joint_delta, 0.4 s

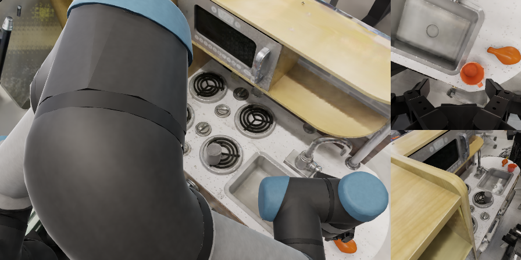R joints -226 -49 103 -143 -88 -72, 523 -339 126, 3 3 -100, 44 -90 -2, 83. Camera 202 -289 921, 34 36 -87, 72 -69 0

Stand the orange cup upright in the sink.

R493538446513475498501
